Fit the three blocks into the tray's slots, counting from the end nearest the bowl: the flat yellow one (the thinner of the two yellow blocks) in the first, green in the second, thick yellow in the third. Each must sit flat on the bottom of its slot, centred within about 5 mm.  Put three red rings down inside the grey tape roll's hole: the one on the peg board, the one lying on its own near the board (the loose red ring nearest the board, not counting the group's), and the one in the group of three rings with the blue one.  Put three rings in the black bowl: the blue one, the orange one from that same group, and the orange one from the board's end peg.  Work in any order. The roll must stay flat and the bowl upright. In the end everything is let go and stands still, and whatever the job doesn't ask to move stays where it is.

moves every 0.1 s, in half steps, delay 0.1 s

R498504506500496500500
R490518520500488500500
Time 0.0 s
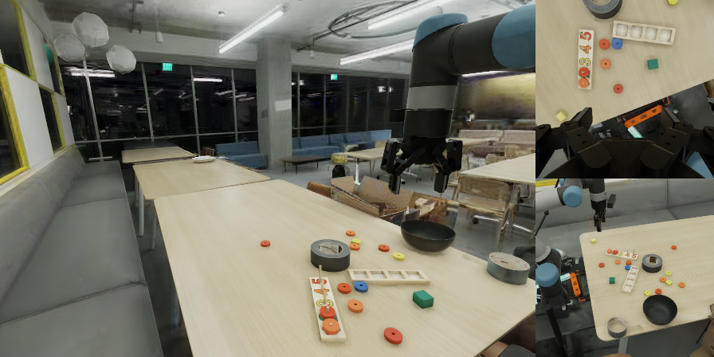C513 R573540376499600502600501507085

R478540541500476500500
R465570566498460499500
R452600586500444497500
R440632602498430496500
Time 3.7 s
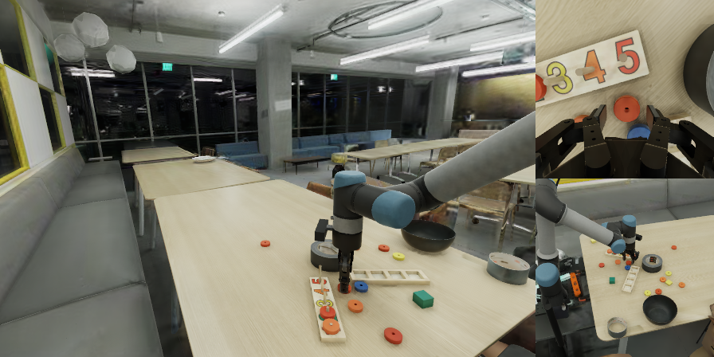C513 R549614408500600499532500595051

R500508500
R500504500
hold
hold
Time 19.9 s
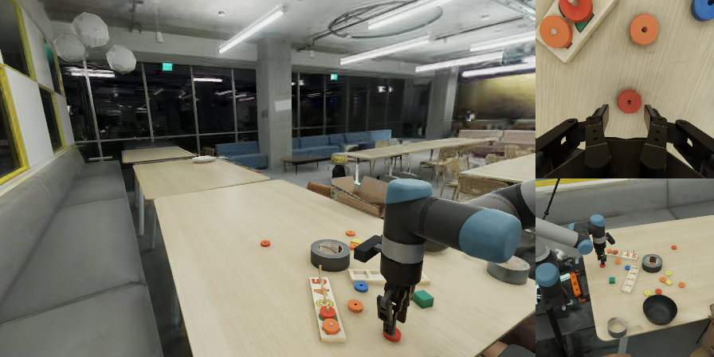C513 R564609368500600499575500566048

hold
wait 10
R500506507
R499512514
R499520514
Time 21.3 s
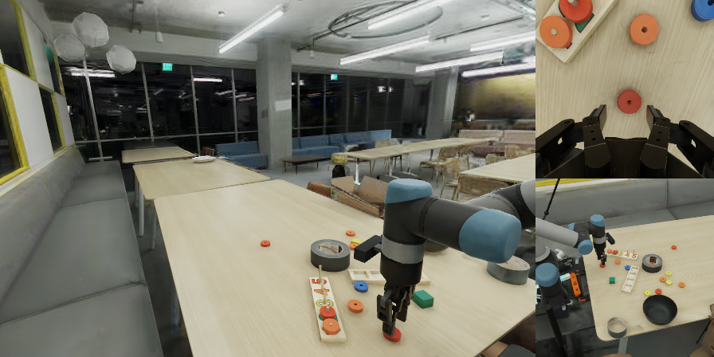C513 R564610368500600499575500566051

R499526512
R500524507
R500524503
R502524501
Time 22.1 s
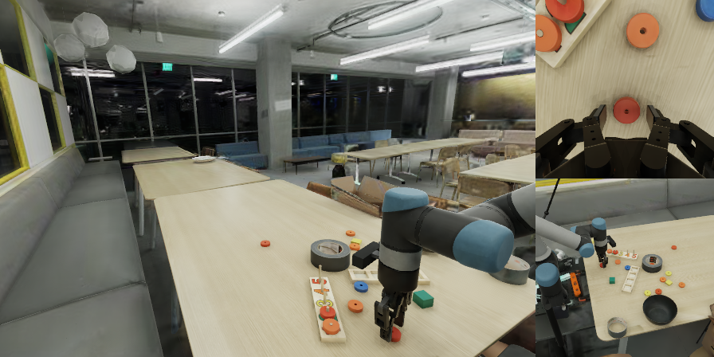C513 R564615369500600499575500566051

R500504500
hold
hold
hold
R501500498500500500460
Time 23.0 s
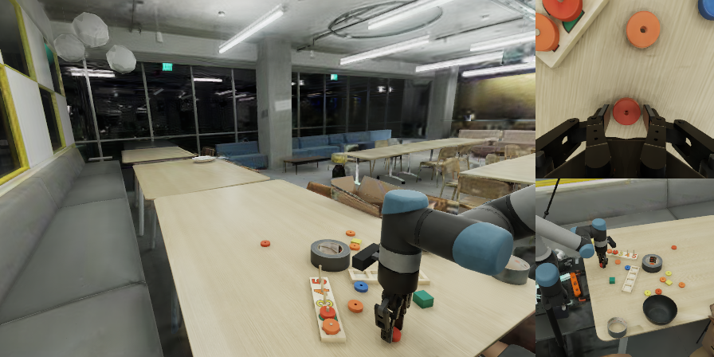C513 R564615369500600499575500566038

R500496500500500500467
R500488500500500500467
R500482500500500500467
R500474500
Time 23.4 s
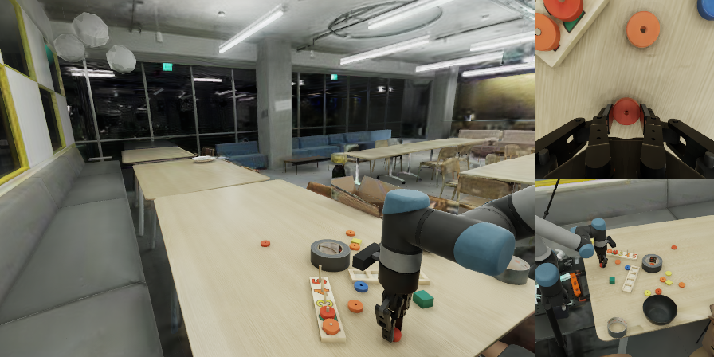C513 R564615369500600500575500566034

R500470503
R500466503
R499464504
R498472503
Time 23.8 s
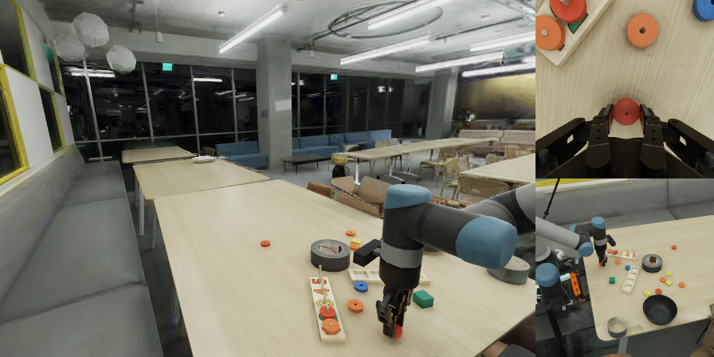C513 R564612369500600500575500566034

R498478503
R498486503
R498490503
R498494503
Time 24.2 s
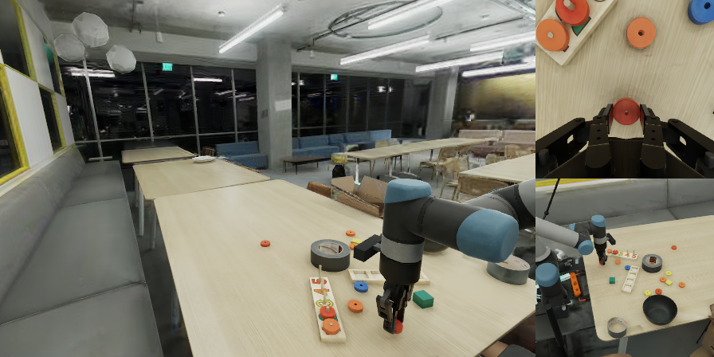C513 R564610369500600500575500566034

R499494502
R499496502
hold
hold
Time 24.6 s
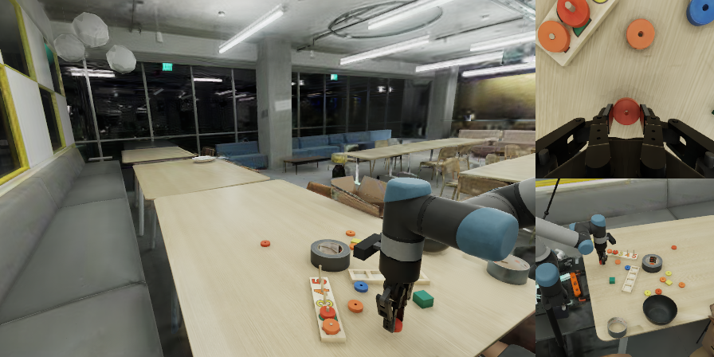C513 R564609369500600500575500566034

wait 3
R496496512
R484484543500504500490
R468468591500510500490
R451452646500516500490
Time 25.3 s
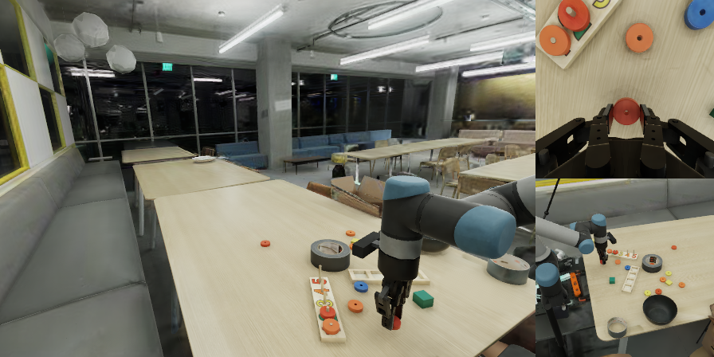C513 R563608371500600500575500566034

R439442702498522499490
R432440747498526499490
R446454703498520499490
R448462722500522500490
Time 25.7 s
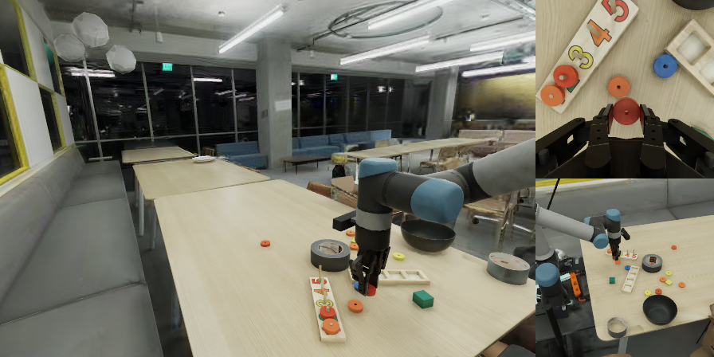C513 R556601392500600500580500560034

R454472734500524500490
R459482751500524500490
R471490699500520500490
R478498687498518499490
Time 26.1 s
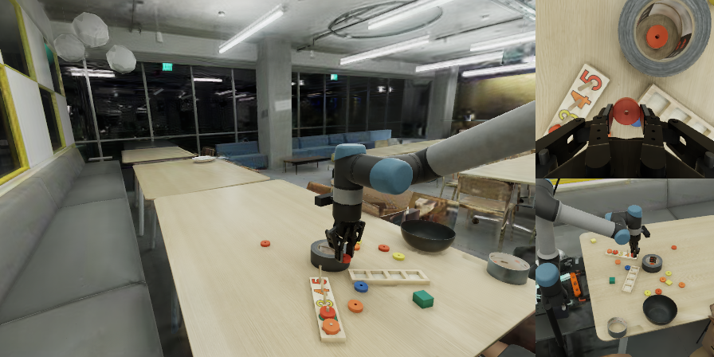C513 R550597420500600500585500552034

R486506660498516499490
R490508631498514499490
R495508592500510500490
R499508557500506500490
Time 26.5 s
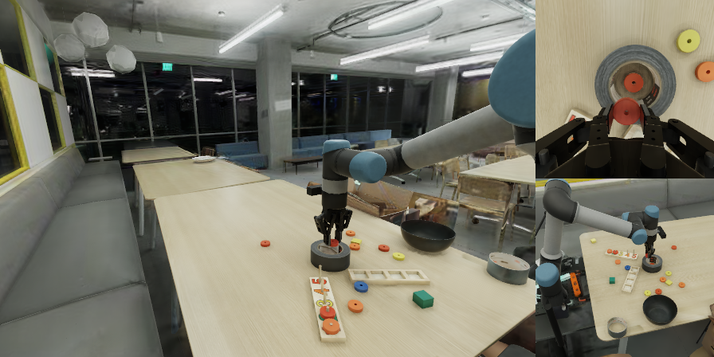C513 R547596440500600500589500546034

R501506531
R503506515
R502504507
R503504502
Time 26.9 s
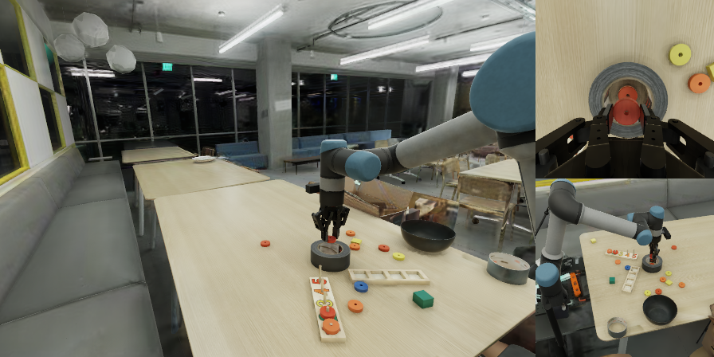C513 R547597445500600500590500544034

R502504501
hold
hold
hold
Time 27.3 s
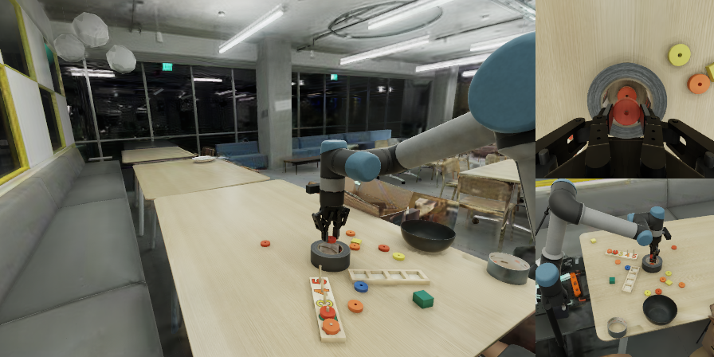C513 R547597445500600500590500544034

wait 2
R500508500
R500518500
R500526500
R501532498
R501536498
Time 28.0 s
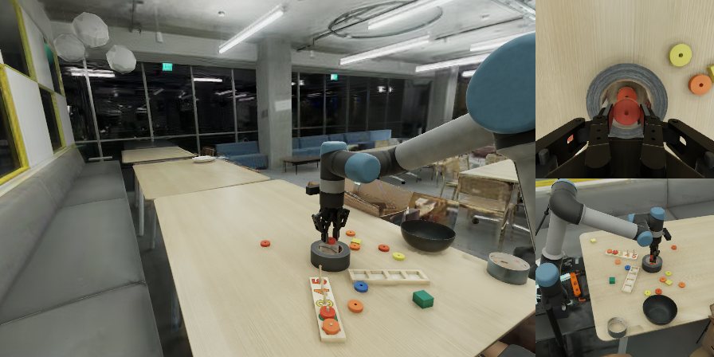C513 R547599445500600500590500544034

R501538498
R501536498
R501534498
R501528498
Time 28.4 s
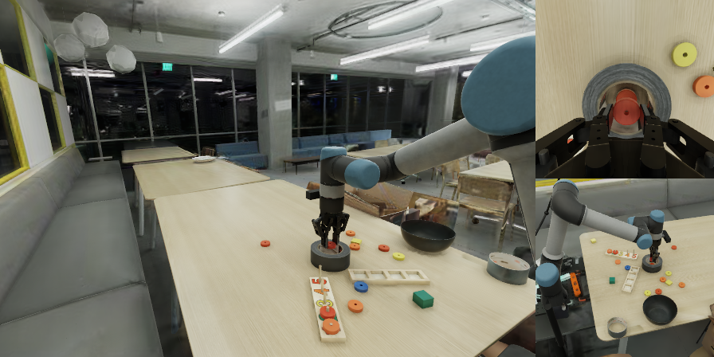C513 R547603445500600500590500544034

R501524498
R501518498
R501512498
R500508497
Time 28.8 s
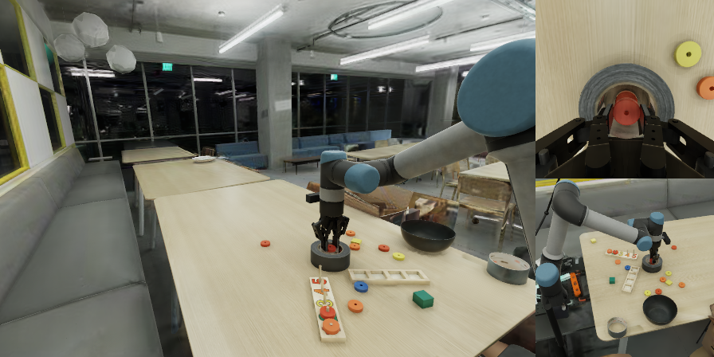C513 R547605446500600500590500544034

R500506497
R500504497500500500514
R501502498500500500506
R500496500500500500506
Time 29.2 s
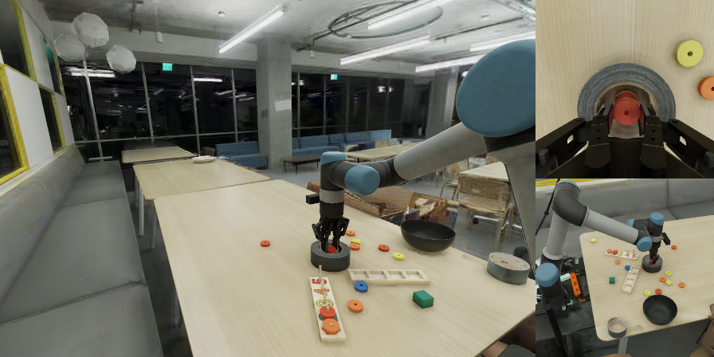C513 R547606445500600500590500544034

R500492500500500500506
R500480500500500500506
R500470500
R499460502
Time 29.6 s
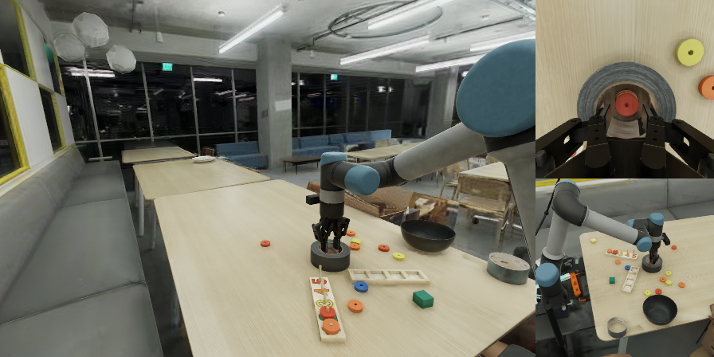C513 R547606445500600499590500544040

R499454502
R498450503500500500511
R498448503500500500511
R498458503500500500511
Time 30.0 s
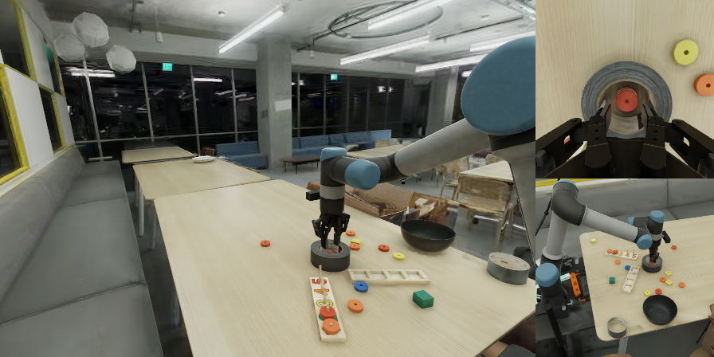C513 R548602445500600499590500544040

R498468503502500501511
R499476502503500500506
R499482502
R499486502
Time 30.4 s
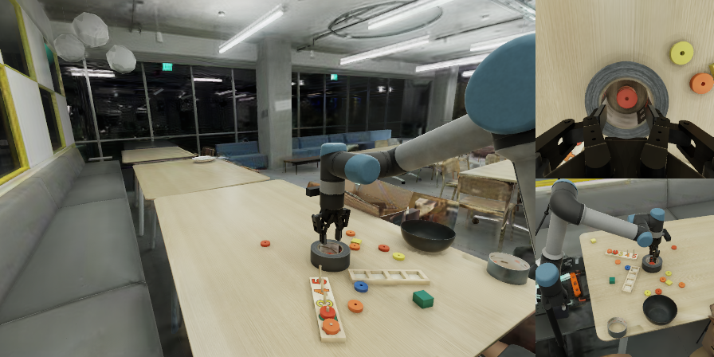C513 R547599445500600499590500544051

R499488502
R499490502
R499492502
R499496502
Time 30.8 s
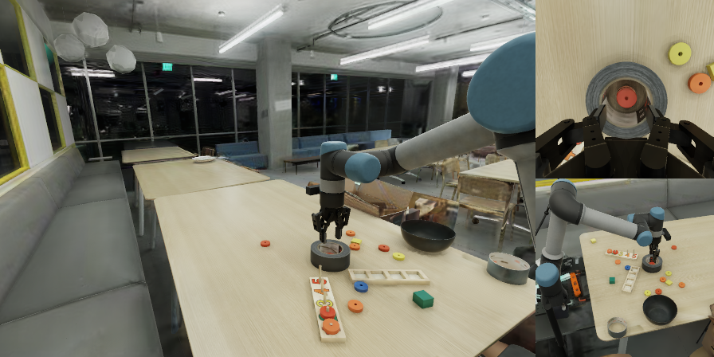C513 R547598445500600500590500544051

hold
hold
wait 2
R482500464
R442498372
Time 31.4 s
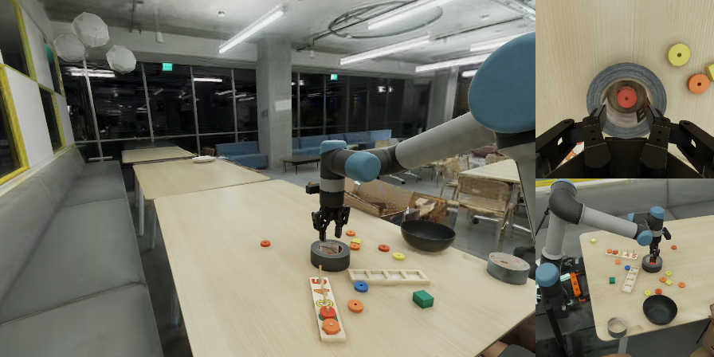C513 R547597445500600500590500544051

R404498250
R413498268
R413504192
R443506265
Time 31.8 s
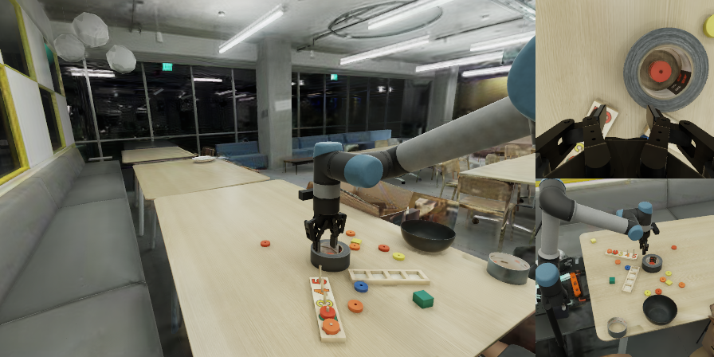C513 R538597424500600500590500544051

R457514233
R476516265
R488514322
R496510384
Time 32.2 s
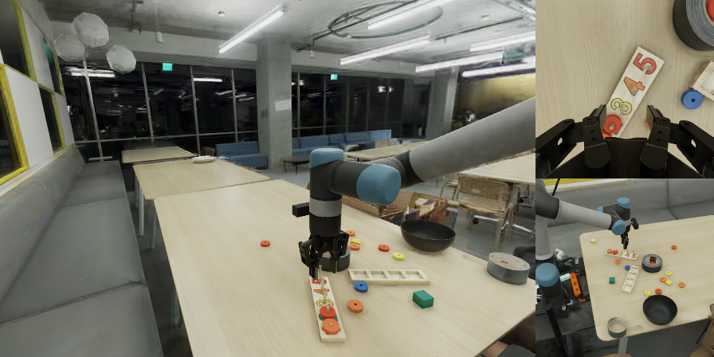C513 R532597394500600500590500544051

R501508436
R501506468
R502504484
R502504491
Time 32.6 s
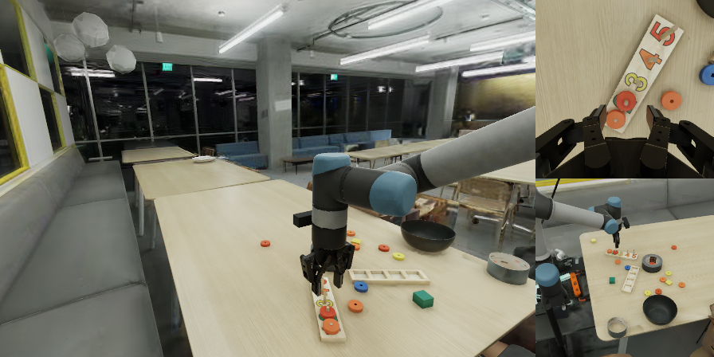C513 R531598383500600500590500544051

R501504496
hold
hold
hold
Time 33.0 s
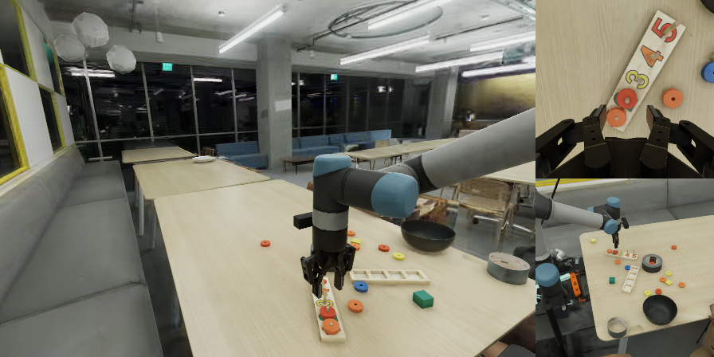C513 R531599382500600500590500544051

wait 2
R500508503
R500518503
R502526501
R502534501
R502536501
R502538501
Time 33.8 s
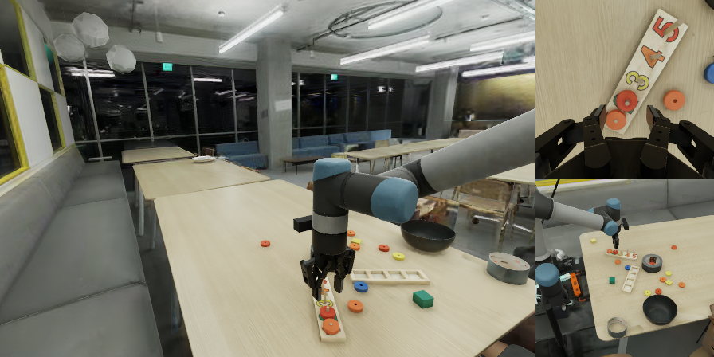C513 R531601382500600500590500544051

R500540500
R500540500
R500540500
R501540498
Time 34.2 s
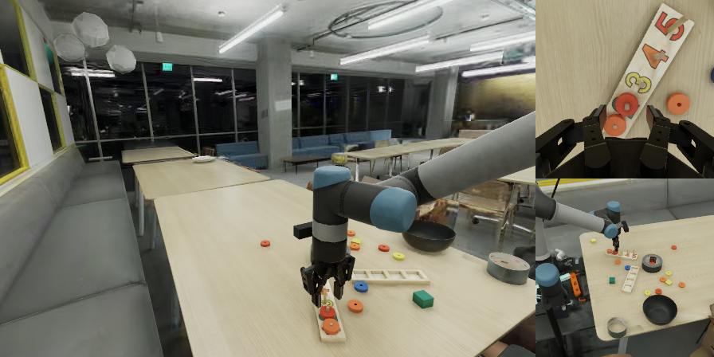C513 R531606382500600500590500544051

R501536498
R501534498
R501528498
R500522500
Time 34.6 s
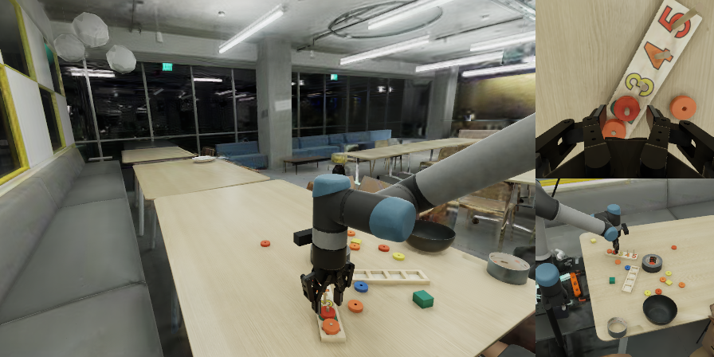C513 R531610382500600500590500544051

R500516500
R500510500
R500506500
R501504498
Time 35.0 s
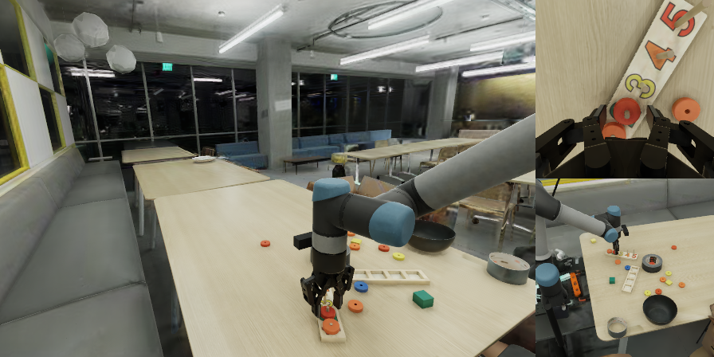C513 R531612382500600500590500544051

hold
hold
R500500500500500500460
R500498500500500500460
R500498500500500500460
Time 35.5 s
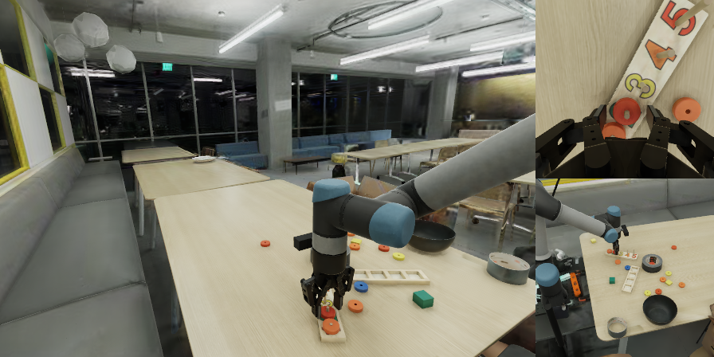C513 R531612382500600500590500544051

R500496500
R500496500500500500460
R500496500500500500467
R500490500500500500467
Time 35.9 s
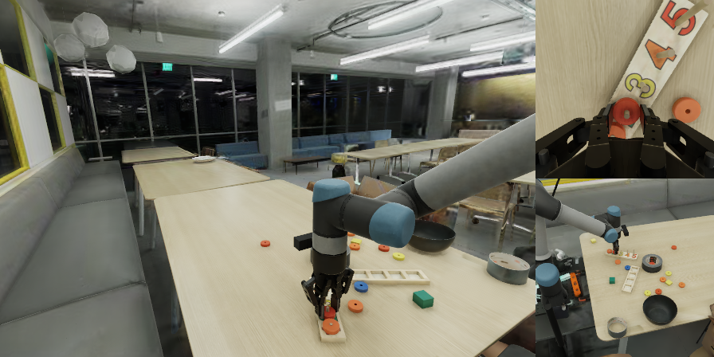C513 R531612382500600500590500544034

R499486502500500500467
R499480502
R499476502
R499468502
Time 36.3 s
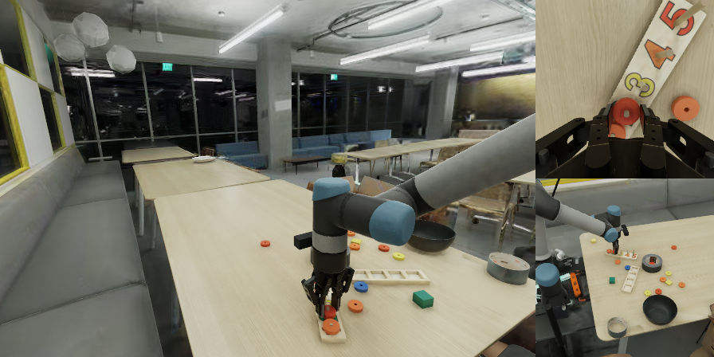C513 R532611382501600500590499544034

R499464502
R498458503
R498456503
R498454503
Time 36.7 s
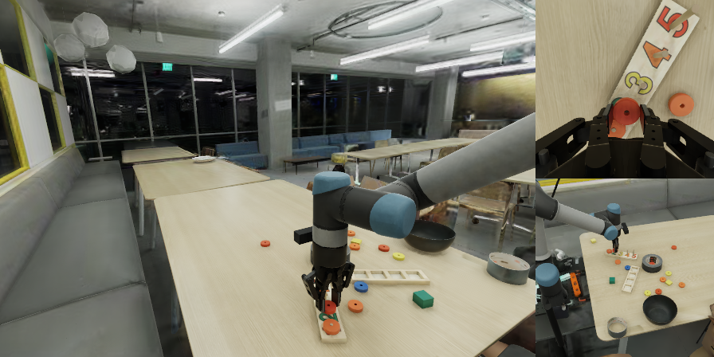C513 R532607382501600500590499544034

R498454503
R499454502
R499452502
R499452502
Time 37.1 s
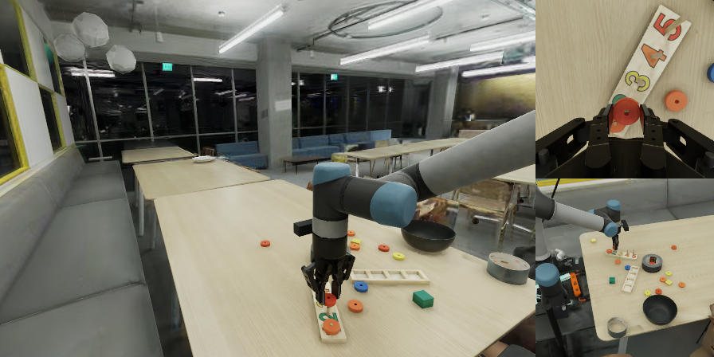C513 R532602382501600500590499544034

R499452502
R498464503
R498474503
R498484503
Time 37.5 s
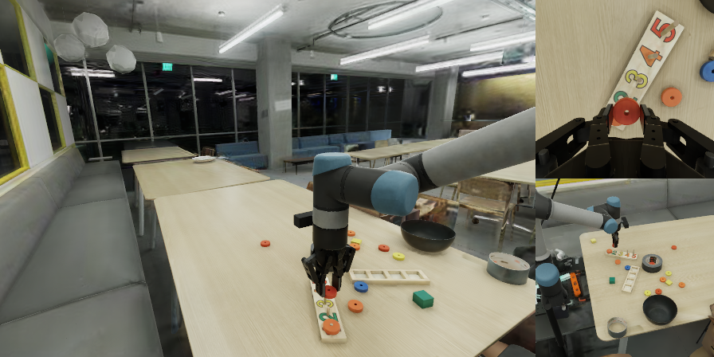C513 R532597382501600500590499544034

R499490502
R499492502
R499494502
hold
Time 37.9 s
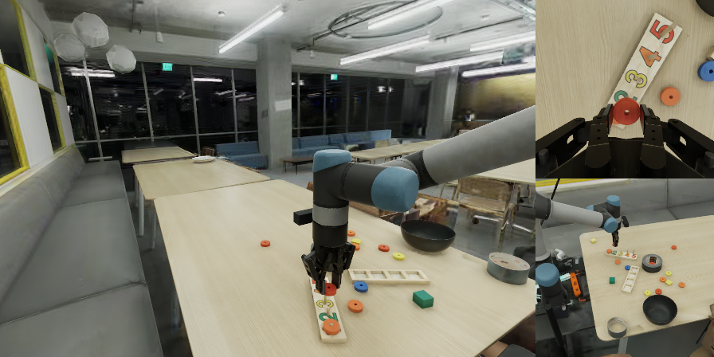C513 R531596382501600500590499544034

hold
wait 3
R501500538
R509498630
R531498750
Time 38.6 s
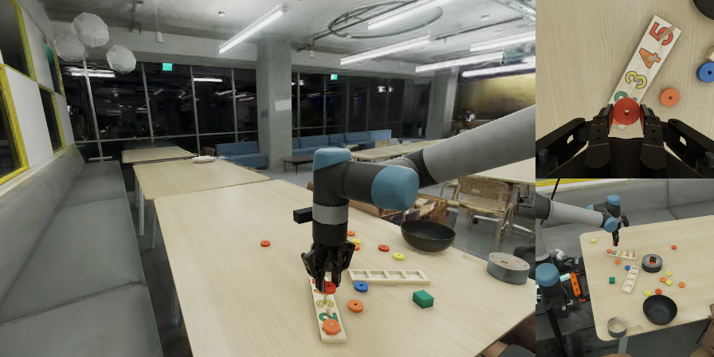C513 R531595384500600500590500544034

R531500733
R568506806
R560508735
R591514763
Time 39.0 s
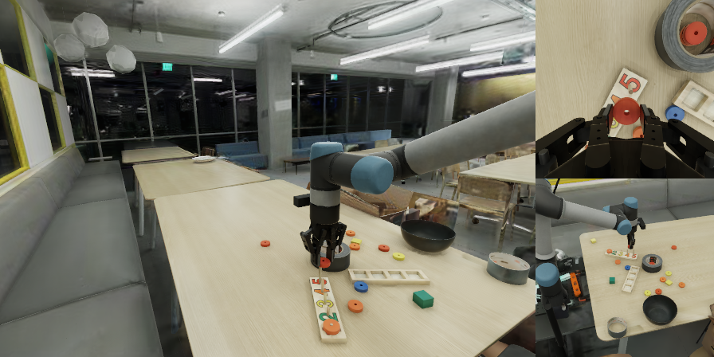C513 R535595412500600500590500544034

R573514694
R576516674
R554514617
R537512574
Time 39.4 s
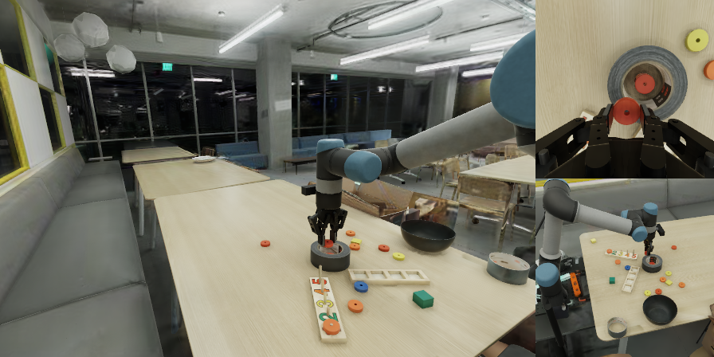C513 R544596438500600501590499544034

R522508540
R511506518
R506506509
R502506504
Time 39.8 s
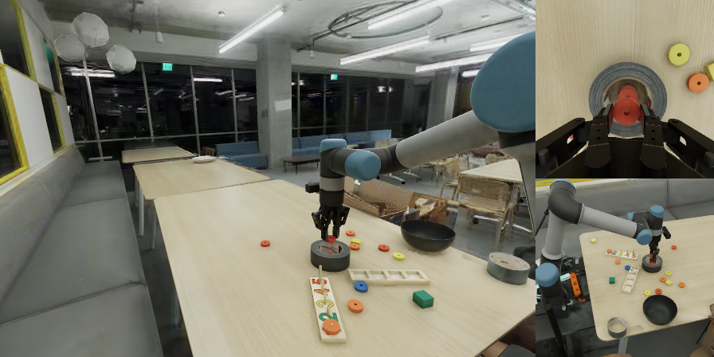C513 R547596445500600501590499544034

R502506501
R500504500
hold
hold
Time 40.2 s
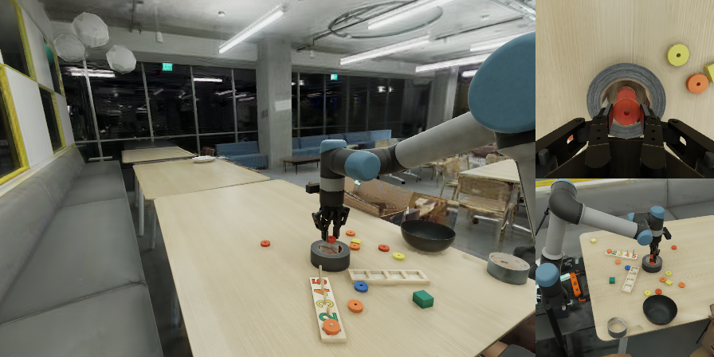C513 R547597445501600500590499544034

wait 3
R498508499
R498518499
R498528499
R500536497
R500540497
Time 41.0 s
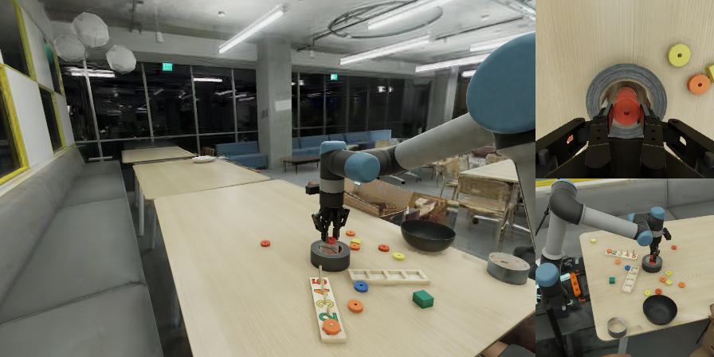C513 R547598446500600500590500544034

R500540497
R500538497
R500534497
R500530497
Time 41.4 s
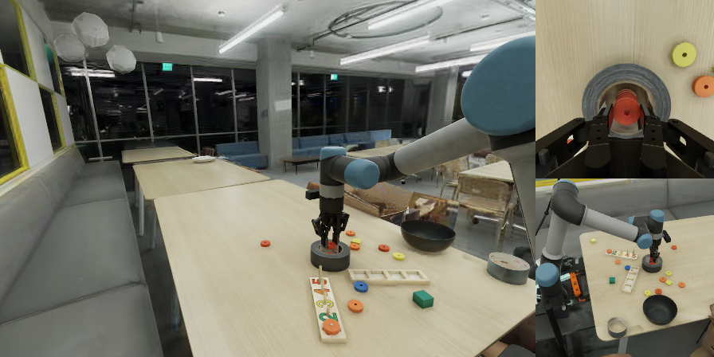C513 R547603446500600500590500544034

R500524497
R500518497
R500512497
R500508497
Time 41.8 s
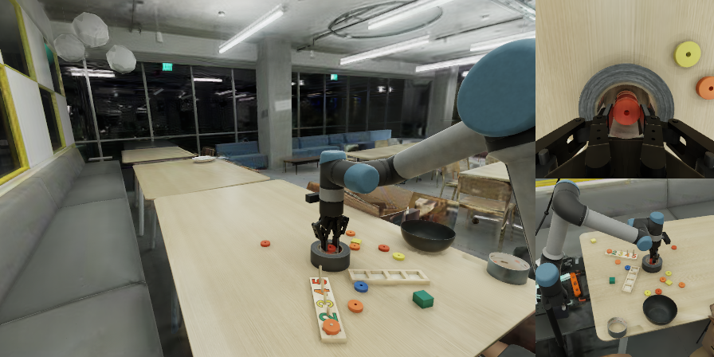C513 R547605446500600500590500544034

R500506497
R500504497499500502514
R501502498499500502506
R501498498500500500506
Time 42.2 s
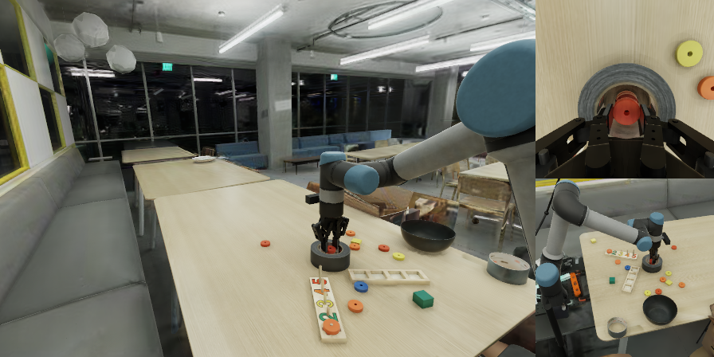C513 R547606445500600500590500544034

R502492501500500500506
R502482501500500500506
R502472501
R500462503
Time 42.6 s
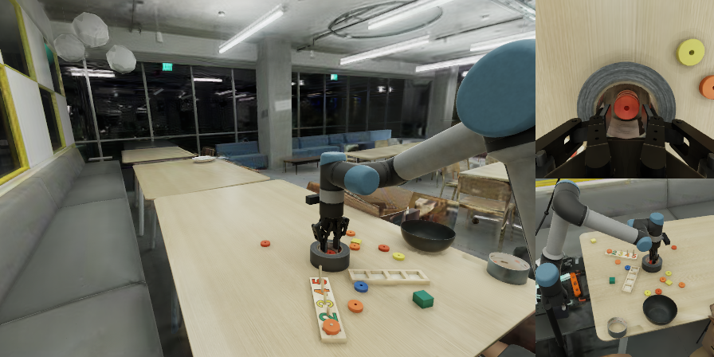C513 R547606445500600499590500544040

R500454503
R500450503500500500511
R500448503502500501511
R502456504502500501511
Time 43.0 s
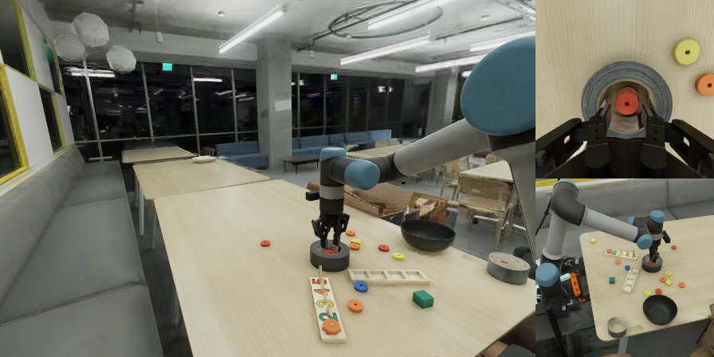C513 R547602445500600499590500544040

R501466506503500500511
R501476506503500500506
R501482506
R501486506
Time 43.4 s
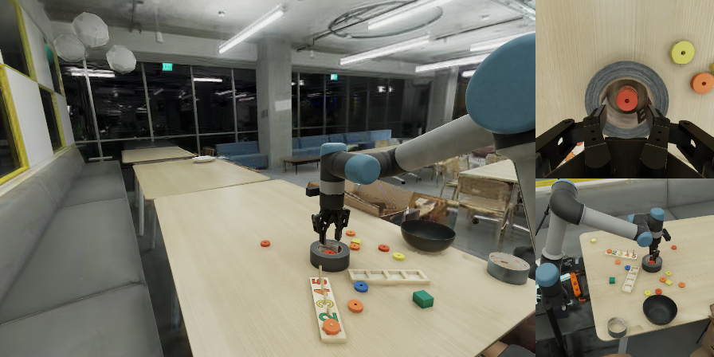C513 R547599445500600499590500544051

R500488503
R500490503
R500492503
R499496502
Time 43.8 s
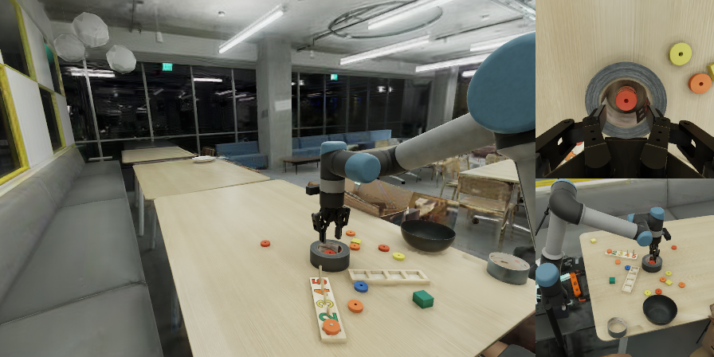C513 R547598445500600500590500544051

hold
hold
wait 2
R484500468
R445496385
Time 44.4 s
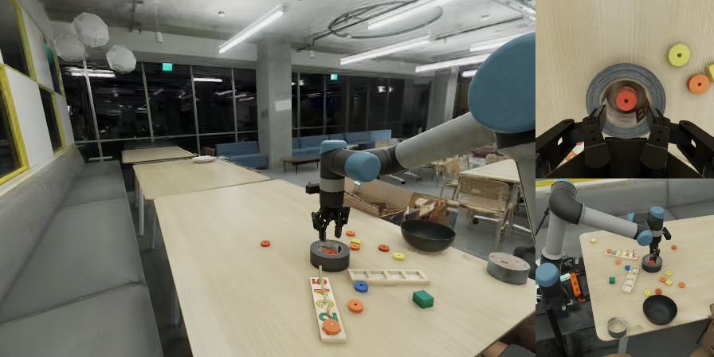C513 R547597445500600500590500544051

R408494271
R416496287
R410500202
R439504267
